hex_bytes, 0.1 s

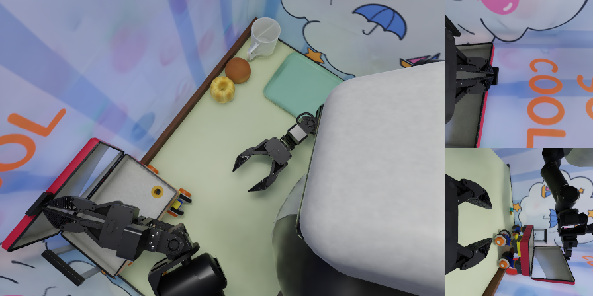R 57 772 61, -77 17 -61, -62 0 78, 69. L -333 505 -11, -96 -12 26, 26 0 97, 4. Camera 871, 0 98 21, 100 0 0

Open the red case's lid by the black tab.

8008008008008008003CC7F581E862800800800F51
